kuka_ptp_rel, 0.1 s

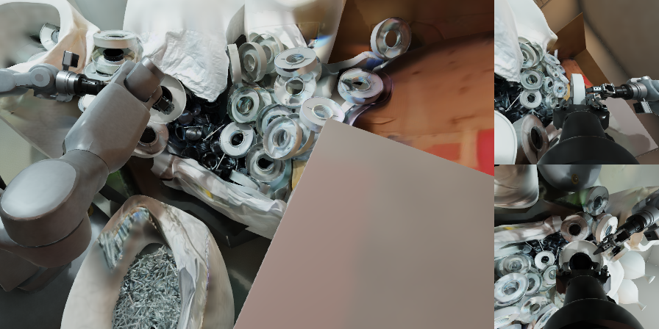R joints 28 27 -75 97 -46 35 -21, 536 -202 323, 35 43 -83, -5 89 44, 72. L joints 43 -70 13 -86 -78 16 11, 514 -141 314, 52 -85 -9, -43 -36 83, 34. Camera 226 -805 1119, 35 29 -89, 64 -77 0

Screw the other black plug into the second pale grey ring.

R: PTP_REL {A1 -0.51, A2 0.90, A3 -0.25, A4 -0.68, A5 -0.39, A6 -0.70, A7 0.39}
R: GRIP(31.3)
L: GRIP(0.0)
